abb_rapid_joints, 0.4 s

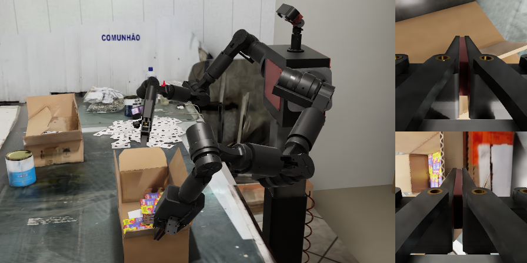R joints -49 86 89 -76 64 71 31, 552 123 187, 14 84 -53, 5 -54 -84, 0. L joints 65 40 -127 -51 -71 103 -72, 504 705 177, 31 -53 -79, 94 4 34, 0. Camera 506 1777 862, -10 -93 -34, -99 10 0
T_ROB_R: MoveAbsJ [-49.1,86.1,89.1,-75.8,64.2,70.6,31.5], vmax, fine, tool0;
T_ROB_R: g_MoveTo 0.0;
T_ROB_L: MoveAbsJ [64.5,40.3,-127.0,-50.6,-71.4,102.9,-72.2], vmax, fine, tool0;
T_ROB_L: g_MoveTo 0.0;

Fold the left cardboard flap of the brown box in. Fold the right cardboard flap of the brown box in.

T_ROB_R: MoveAbsJ [-45.8,87.4,88.1,-74.0,62.3,70.9,33.0], vmax, fine, tool0;
T_ROB_L: MoveAbsJ [64.6,40.6,-126.4,-55.9,-72.3,104.0,-77.4], vmax, fine, tool0;
